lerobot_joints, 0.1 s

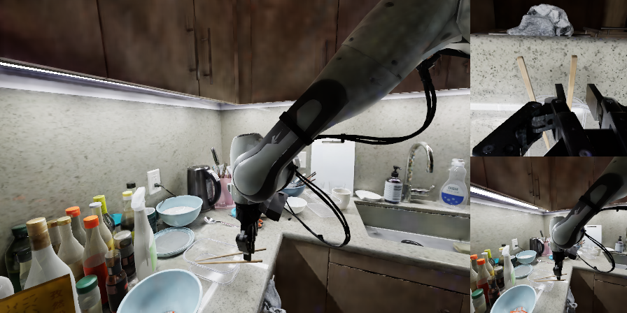R joints 10 16 2 -123 -1 139 -16, 552 122 101, -1 -1 -100, -51 86 -1, 29. Camera 174 445 478, 79 -59 -18, -60 -80 -3
{"j1.pos": 10.3, "j2.pos": 15.7, "j3.pos": 2.2, "j4.pos": -123.2, "j5.pos": -1.1, "j6.pos": 139.2, "j7.pos": -16.3, "grip.pos": 33}

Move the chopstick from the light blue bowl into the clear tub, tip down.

{"j1.pos": 9.9, "j2.pos": 8.3, "j3.pos": 2.2, "j4.pos": -123.8, "j5.pos": -0.1, "j6.pos": 132.1, "j7.pos": -17.5, "grip.pos": 80}
